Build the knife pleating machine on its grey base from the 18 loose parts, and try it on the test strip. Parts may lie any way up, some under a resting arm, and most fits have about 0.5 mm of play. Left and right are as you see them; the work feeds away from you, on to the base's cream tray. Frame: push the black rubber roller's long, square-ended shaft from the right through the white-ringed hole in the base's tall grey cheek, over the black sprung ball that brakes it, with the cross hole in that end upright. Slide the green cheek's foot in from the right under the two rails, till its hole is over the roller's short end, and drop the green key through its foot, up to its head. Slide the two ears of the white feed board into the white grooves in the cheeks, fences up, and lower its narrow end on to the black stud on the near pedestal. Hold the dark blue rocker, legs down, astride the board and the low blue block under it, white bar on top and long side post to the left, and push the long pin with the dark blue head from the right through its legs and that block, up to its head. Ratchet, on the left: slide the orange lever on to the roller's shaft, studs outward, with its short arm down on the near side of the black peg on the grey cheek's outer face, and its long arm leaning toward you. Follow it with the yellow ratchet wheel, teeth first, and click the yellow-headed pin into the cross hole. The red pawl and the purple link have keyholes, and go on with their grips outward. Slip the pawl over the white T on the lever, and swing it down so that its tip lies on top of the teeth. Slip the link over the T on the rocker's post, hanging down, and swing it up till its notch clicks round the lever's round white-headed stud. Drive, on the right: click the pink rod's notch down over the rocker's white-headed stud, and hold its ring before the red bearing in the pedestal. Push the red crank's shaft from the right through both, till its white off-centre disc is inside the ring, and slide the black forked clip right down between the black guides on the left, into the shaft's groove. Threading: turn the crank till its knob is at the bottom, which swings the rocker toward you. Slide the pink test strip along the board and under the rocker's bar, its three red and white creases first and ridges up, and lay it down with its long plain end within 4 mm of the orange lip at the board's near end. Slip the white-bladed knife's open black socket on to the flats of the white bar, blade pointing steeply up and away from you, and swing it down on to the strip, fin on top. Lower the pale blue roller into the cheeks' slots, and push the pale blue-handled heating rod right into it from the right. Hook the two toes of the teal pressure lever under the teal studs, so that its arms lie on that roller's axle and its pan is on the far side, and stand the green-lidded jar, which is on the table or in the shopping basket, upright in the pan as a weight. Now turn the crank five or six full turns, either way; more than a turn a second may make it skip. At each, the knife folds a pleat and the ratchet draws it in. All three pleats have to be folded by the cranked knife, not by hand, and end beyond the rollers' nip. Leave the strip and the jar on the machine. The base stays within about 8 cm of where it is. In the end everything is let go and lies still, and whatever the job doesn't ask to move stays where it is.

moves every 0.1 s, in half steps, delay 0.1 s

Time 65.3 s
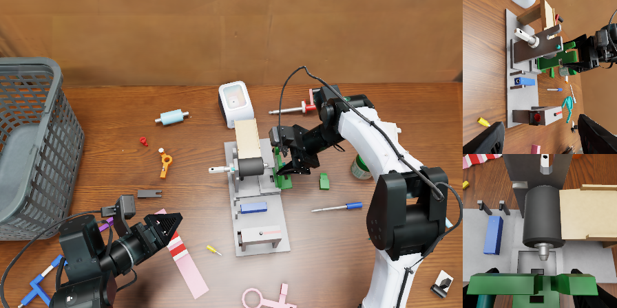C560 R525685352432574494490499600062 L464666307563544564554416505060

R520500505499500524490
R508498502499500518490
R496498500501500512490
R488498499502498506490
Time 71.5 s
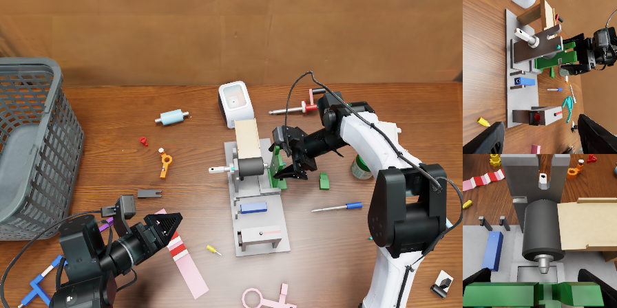C560 R522686351423564494492500600075 L464666307563544564554416505060

R506494504
R504494504
R502490502
R500490502
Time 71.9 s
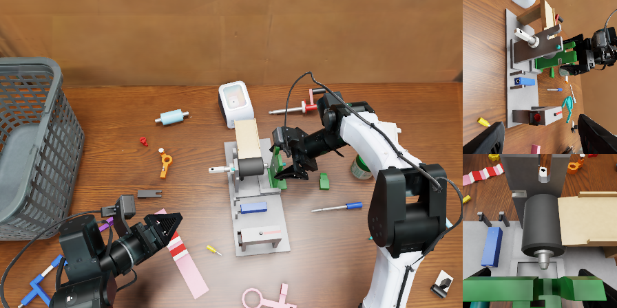C560 R523687352425565494492500600075 L464666307563544564554416505060

R498490502
R498490502
R500490502
R500492500
R498496500
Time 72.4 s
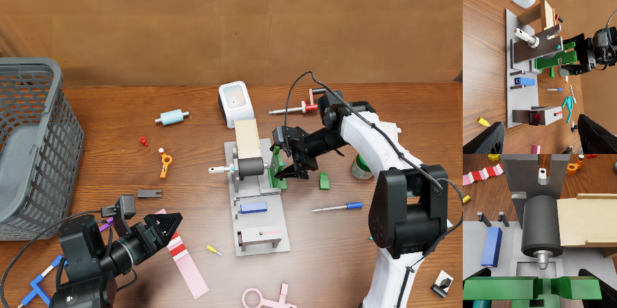C560 R523686352425565495492499600075 L464666307563544564554416505060

hold
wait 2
R516502501
R526502503
R534500504
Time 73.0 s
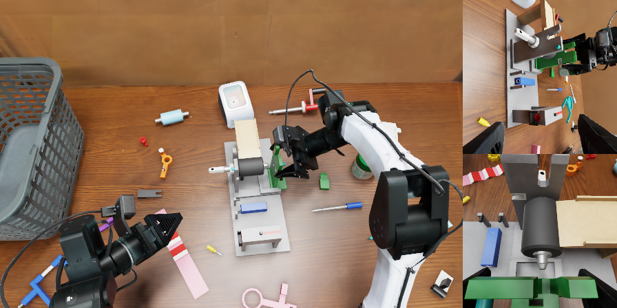C560 R523685352425565495492499600075 L464666307563544564554416505060

R528502504
R522508503
R518510501
R520510501
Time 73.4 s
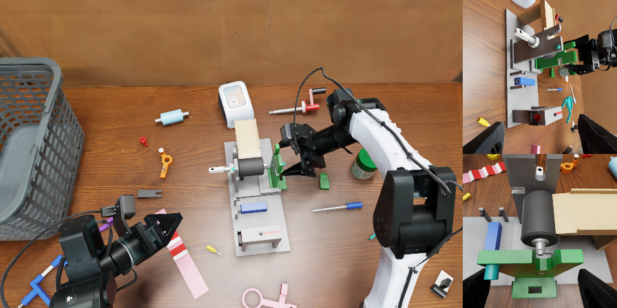C560 R527684352424565496493498600075 L464666307563544564554416505060

R524512503
R524516501
R522518501
R514522501
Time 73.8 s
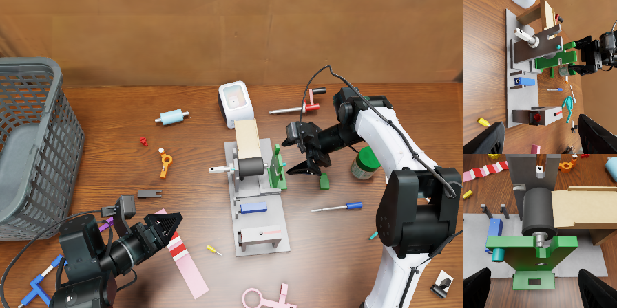C560 R530682353424565497493497600075 L464666307563544564554416505060

R508524500
R506526498494498502500
R506526498494498502500
R506526498492498502500
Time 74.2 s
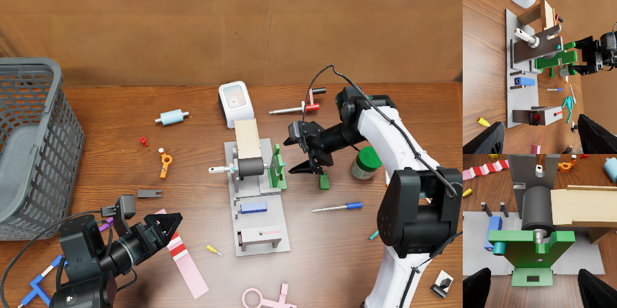C560 R531682353424565498493495600075 L464666307563544564554416505060

R504526498492498502500
R502522500494500502500
R500514500
R500504498
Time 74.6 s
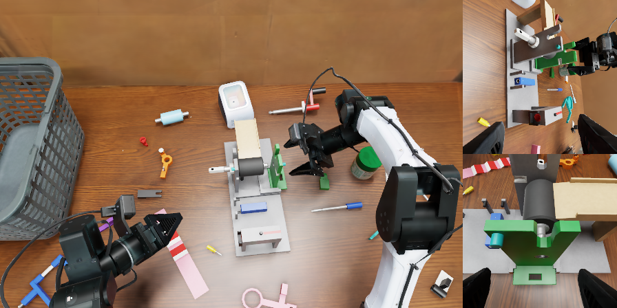C560 R532684353424565495492498600075 L464666307563544564554416505060

R500504496
R500506498
R500506498
R500506496
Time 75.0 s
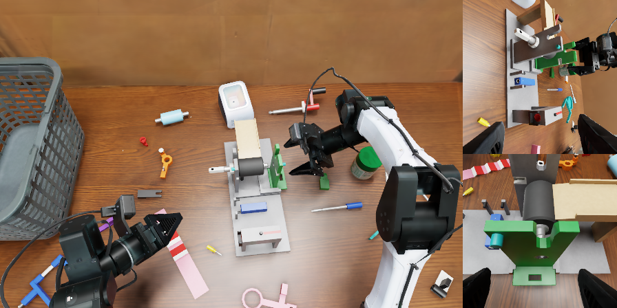C560 R532684353424565495492498600075 L464666307563544564554416505060

R500504496
R500504496
R500504496
hold
hold
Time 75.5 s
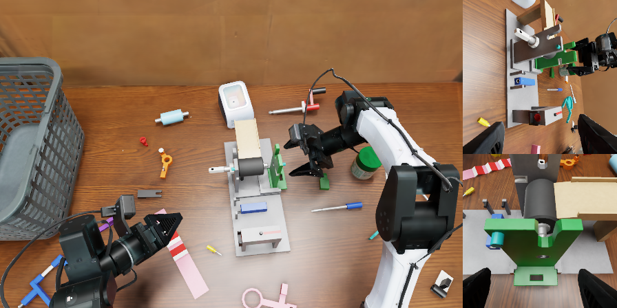C560 R532685353424564495492499600075 L464666307563544564554416505060

hold
hold
R502506502488508499460
R502512502476518499460
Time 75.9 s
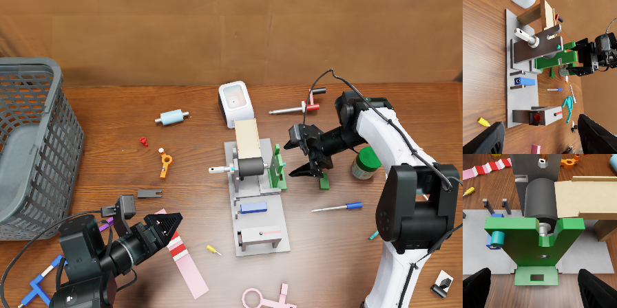C560 R532685352424564495493499600055 L464666307563544564554416505060

R504518502464526500460
R504522502458530500463
R506524502456532500475
R504524500454532500500
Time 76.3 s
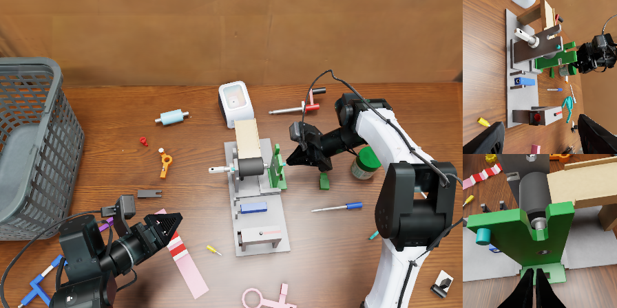C560 R532688353423564493505516599000 L464666307563544564554416505060

R504524500454534500500
R504524500452534501500
R504524500452534501500
R504524502452534501500
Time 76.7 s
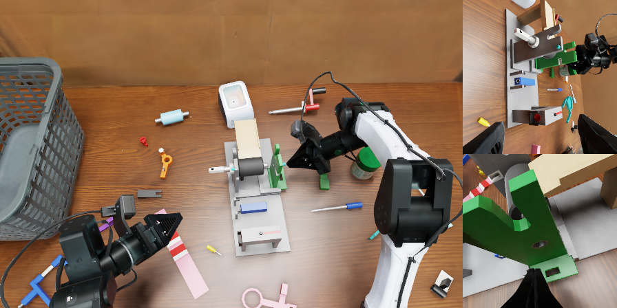C560 R533692352422563492520537591000 L464666307563544564554416505060

R504524502454534500500
R504524502454534502500
R504524500452534503500
R504524500452532503500
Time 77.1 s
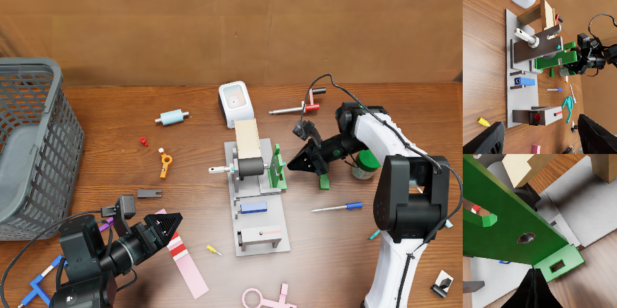C560 R534695352421560491533555577000 L464666307563544564554416505060

R504524500454532500500
R502524502454532500500
R502522502454532500500
R504524500452534501500
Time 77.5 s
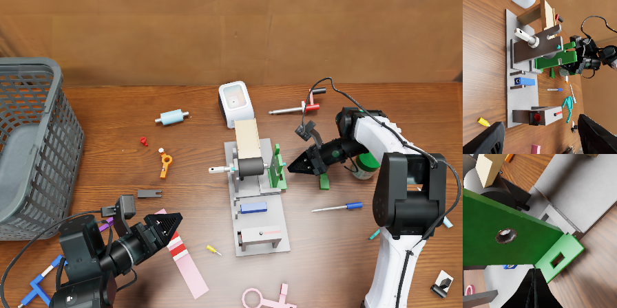C560 R534699352420559491544569558000 L464666307563544564554416505060

R504524500452534501500
R504524500452534501500
R504524500452532501500
R504524500452532501500
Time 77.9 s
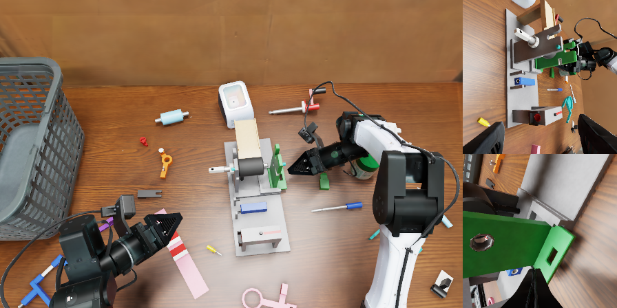C560 R535702352418557491551579534000 L464666307563544564554416505060

R492526498456530502500
R482524497462526502500
R478518495468520502500
R476512495476512501500
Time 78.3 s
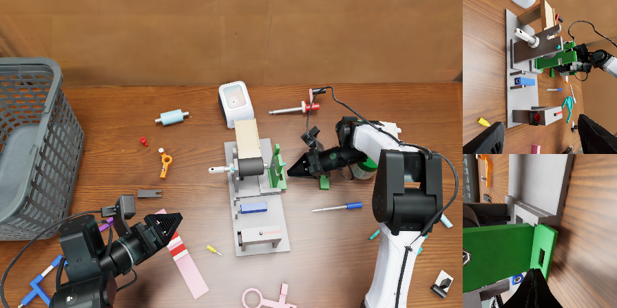C560 R535706353417555493554583512000 L464666307563544564554416505060

R472508494484506501500
R468508494490502501500
R468508492492500500500
R470504494
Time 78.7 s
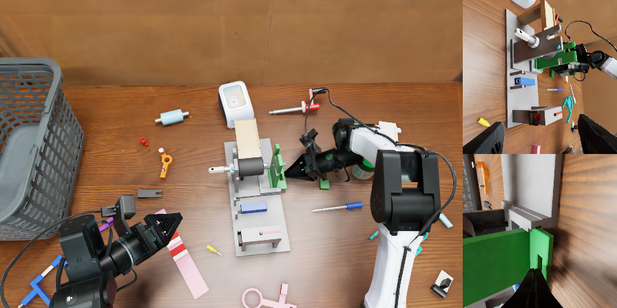C560 R532708352416555494554584506000 L464666307563544564554416505060

R470502494
R476500493
R480496493
R484494497
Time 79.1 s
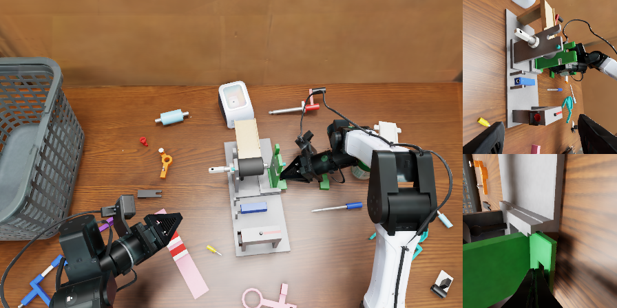C560 R530709352416554493554584504000 L464666307563544564554416505060

R486492499
R486492499
R486492499
R488492499
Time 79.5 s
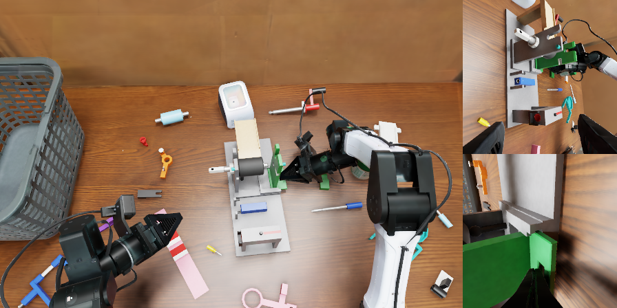C560 R529709351416554492554584504000 L464666307563544564554416505060

R494492500
R498492502
R500494504
R500494504
R500494504
R500494502
R500494502
R500494502
R500494502
R500494502
R500494502
R500496502
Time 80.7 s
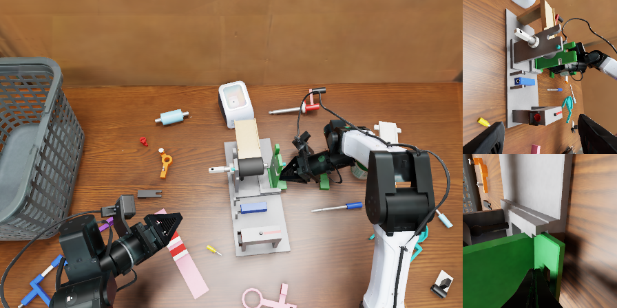C560 R528709351416554492554584505000 L464666307563544564554416505060

hold
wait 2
R494500500
R488500501500498498500
R484500497
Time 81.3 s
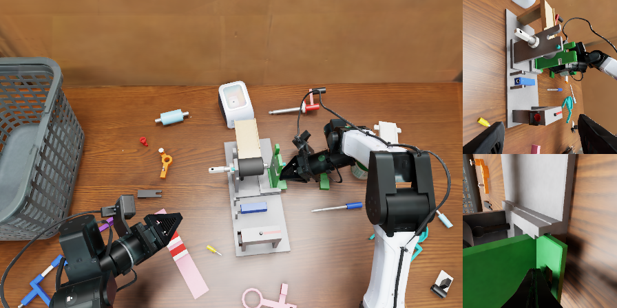C560 R528708352416554492554584505000 L464666307563544564554416505060

R486500497
R488500499
R486500497
R484502493
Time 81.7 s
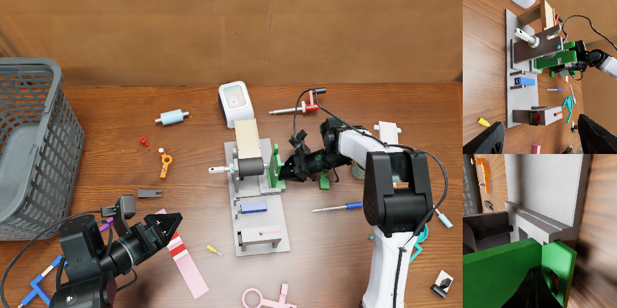C560 R525708352417555492554584507000 L464666307563544564554416505060

R481502489498498500500
R483504487
R483506487
R481504487
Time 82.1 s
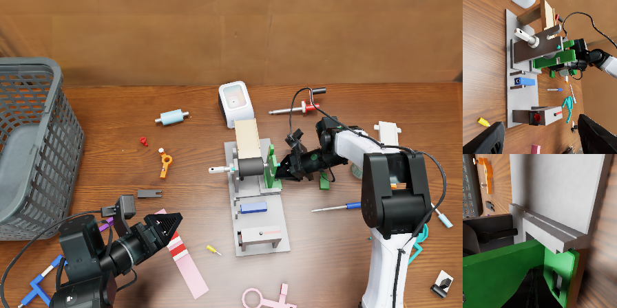C560 R523707352417555492554584508000 L464666307563544564554416505060

R481504487494500500500
R481504487494498500500
R481504487494498502500
R479504487
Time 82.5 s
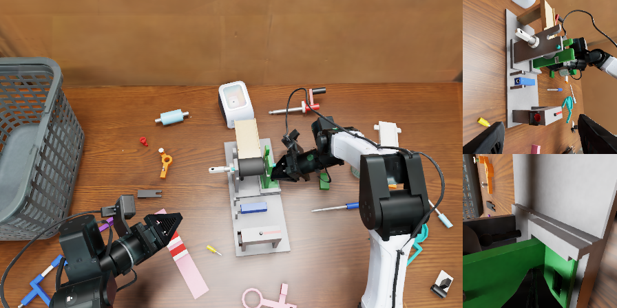C560 R520707351417555492554584507000 L464666307563544564554416505060

R477504487
R479502487494498502500
R479502485494496502500
R479502485496496502500
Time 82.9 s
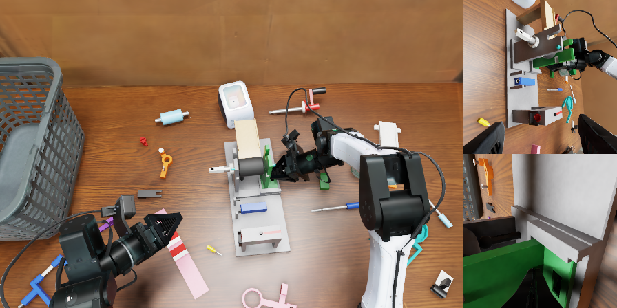C560 R520707352417555493554584506000 L464666307563544564554416505060

R479502487496496502500
R479502485496496502500
R479502485498494502500
R479502487498494502500
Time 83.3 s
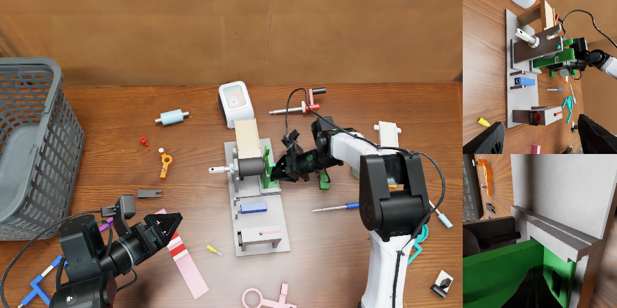C560 R520707352417555493555583506000 L464666307563544564554416505060

R479502487498494504500
R479502487498494504500
R505488490498496502500
R530476494
R550464501
R565454525512498503500
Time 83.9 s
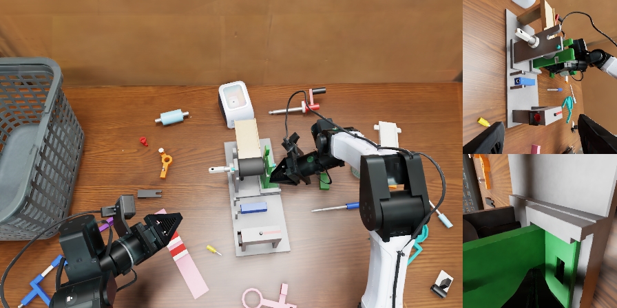C560 R521705348417554486555584501000 L464666307563544564554416505060

R569472524526508493500
R565492515535514480500
R560504491530518468500
R561514479520524463500
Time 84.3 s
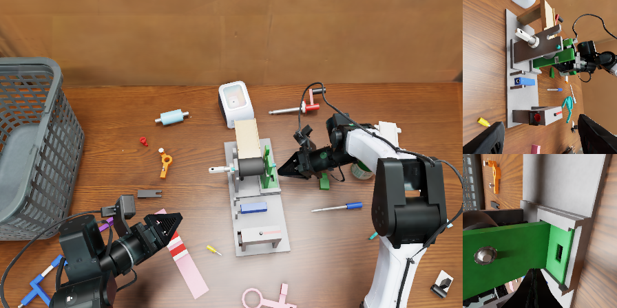C560 R528699350419559501558580515000 L464666307563544564554416505060

R563526477514528459500
R565534476512530459500
R567534478512530457500
R569534480514532457500
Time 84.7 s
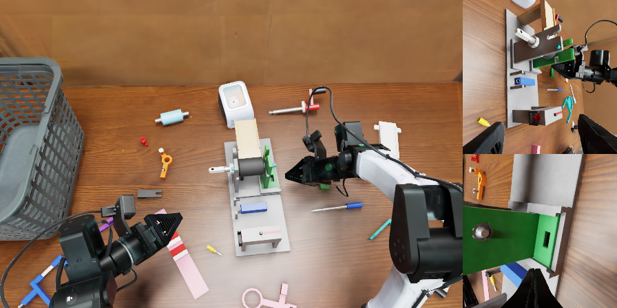C560 R534699347430569519572567520000 L464666307563544564554416505060

R569532482516532457500
R571532484516534457500
R571532482516534457500
R567532480516532457500
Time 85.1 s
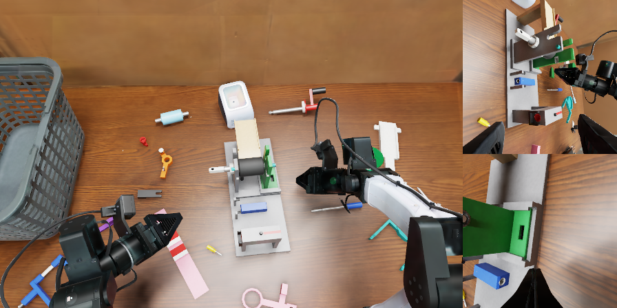C560 R541700344447576538585550518000 L464666307563544564554416505060

R569532480518532457500
R569532480518534457500
R571532480518534457500
R573530480518536457500
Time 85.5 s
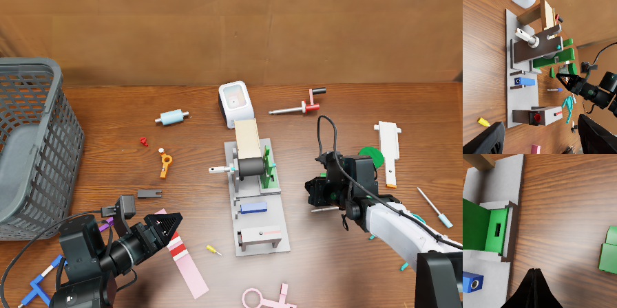C560 R547701341465576555593533514000 L464666307563544564554416505060

R573528482518534457500
R569526482514534461500
R565526484510530465500
R555522489505526474500
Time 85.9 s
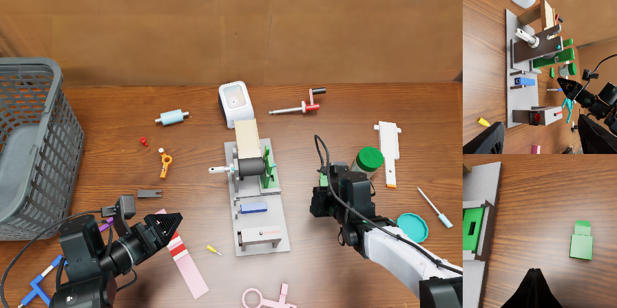C560 R553703339483572567598517508000 L464666307563544564554416505060

R550520491505522478500
R546516492507520478500
R545518488507520478500
R547518485505522478500
